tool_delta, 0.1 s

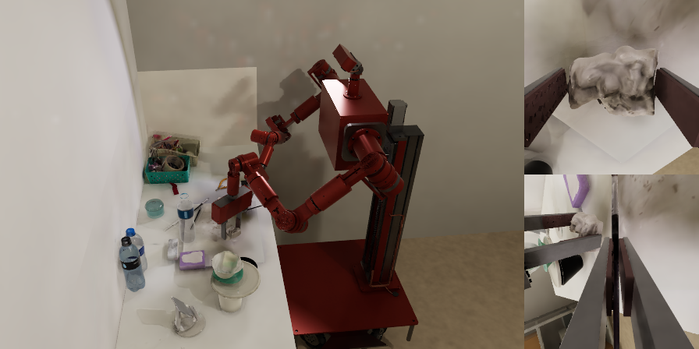R -68 1166 1473, -36 60 -71, 22 80 56, 4. L -118 1192 1361, -7 100 2, 68 4 73, 68. Camera 1260, 0 56 83, 100 0 0

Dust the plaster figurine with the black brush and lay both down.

R516502527490506481496 L495496505497498536459
